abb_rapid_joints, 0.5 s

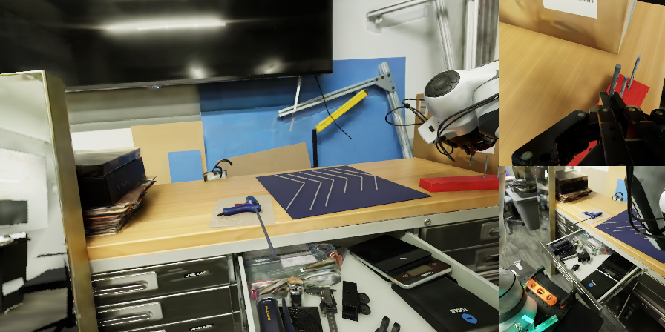R joints -40 24 -1 -107 -91 153 -63, 545 -526 123, 20 -79 -58, -98 -21 -5, 3. Camera 73 357 298, 92 -31 -23, -33 -94 -7
MoveAbsJ [-39.6,24.2,-0.9,-106.6,-90.6,152.5,-63.2], vmax, fine, tool0;
g_MoveTo 3.2;

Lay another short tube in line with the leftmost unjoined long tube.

MoveAbsJ [-38.4,19.4,2.8,-112.5,-82.1,152.2,-44.2], vmax, fine, tool0;
g_MoveTo 0.0;
